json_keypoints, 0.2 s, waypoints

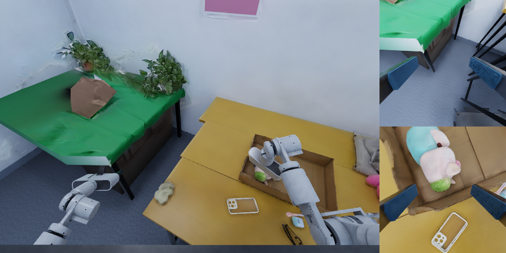R 517 -379 132, 26 -31 -92, -77 -64 -1, 94. L 525 420 118, 75 2 -66, 3 -100 0, 94. Base. Camera 60 0 886, 73 0 -69, 0 -100 0
{"right": {"points": [485.8, -342.6, 242.1, 561.2, -343.1, 132.7, 473.1, -415.5, 131.8]}, "left": {"points": [434.7, 417.8, 197.8, 526.5, 363.4, 118.7, 522.9, 477.4, 118.3]}, "base": [0.0, 0.0, 0.000]}

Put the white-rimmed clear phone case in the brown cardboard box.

{"right": {"points": [462.5, -308.1, 233.7, 535.3, -327.1, 124.2, 432.3, -376.0, 123.6]}, "left": {"points": [434.1, 417.9, 197.6, 525.9, 363.5, 118.4, 522.4, 477.5, 118.1]}, "base": [-0.1, 0.0, 0.001]}
